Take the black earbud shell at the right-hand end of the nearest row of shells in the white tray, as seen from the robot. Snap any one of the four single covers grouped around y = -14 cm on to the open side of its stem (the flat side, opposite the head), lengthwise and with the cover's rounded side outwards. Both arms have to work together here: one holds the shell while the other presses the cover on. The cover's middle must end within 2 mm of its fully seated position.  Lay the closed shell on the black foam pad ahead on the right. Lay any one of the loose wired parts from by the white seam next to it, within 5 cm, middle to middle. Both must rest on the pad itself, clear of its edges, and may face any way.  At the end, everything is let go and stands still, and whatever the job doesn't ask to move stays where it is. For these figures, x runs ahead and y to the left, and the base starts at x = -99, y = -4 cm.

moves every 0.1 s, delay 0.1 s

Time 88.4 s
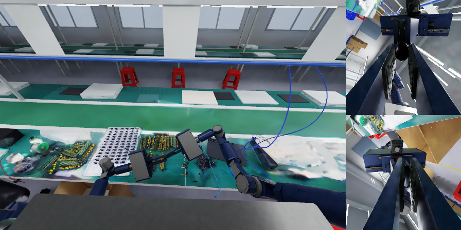C541 R494649336412539472548565441005e571613288 L493645331596474513472427562014e434629263 E500541

L500500500500500500514
L500500500500500500512
hold
hold
hold
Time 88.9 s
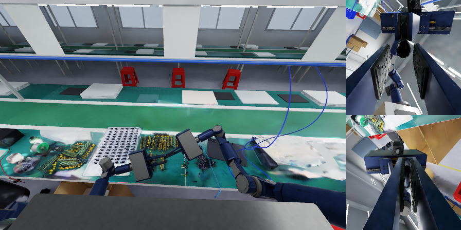C541 R494649337412539473548566441005e571613288 L494645331596474512472427563026e434629263 E500541

hold
R502499501 L499500500
R505498502500500499500 L498500500
R509496503501499498500 L497500500
R513495504 L495501499
R516498507505498493500 L494501499
R517502508509496488500 L494501499
R517504508511495485500 L494502499
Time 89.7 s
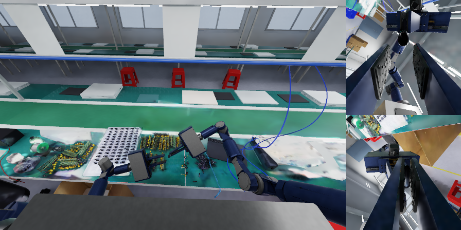C541 R500648339417548472555564446005e573612290 L492645331596474512472427562026e433629263 E500541

R518506508512495483500 L495502499
R518506509512494483500 L494501499
R518507509512494483500 L494501500
R519507510512495483500 L493501500
R520507509512495483500 L493501500
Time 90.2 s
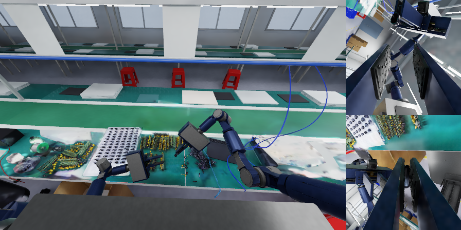C541 R510652343439577478578552466005e575608293 L489646330596474512472427563026e431629263 E500541

R521507510512494483500 L493501500499499501500
R522508511512494483500 L492501500
R524509511511495484500 L491501501500499503500
R526510512510495486500 L491501501500499504500
R531513514507497490500 L490500501500499504500
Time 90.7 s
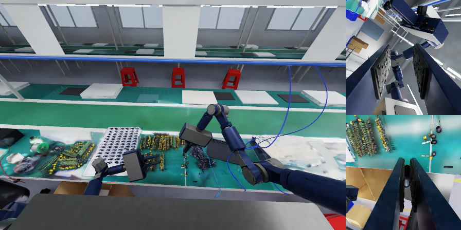C541 R522657349469595491594530484005e578606296 L485646331596476513473427562026e430630262 E500541

R535516515504498494500 L488501502499499504500
R540518516503498495500 L488501502499499504500
R543520517503499495500 L488501502499499504500
R543521518504499494500 L488500502500498504500
R543520518504499494500 L488500502500498505500
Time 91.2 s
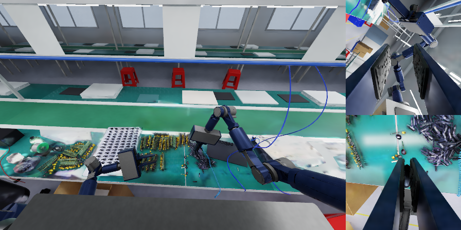C541 R542665357481598499598519490005e588607296 L479646332597484516478425563026e428631261 E500541

R543520518503499495500 L488501502499499505500
R543520517503498495500 L488501502499499504500
R544521517504499495500 L488501502499499504500
R543521517504499495500 L488501502499499504500
R542521517503498494500 L488501502500499504500
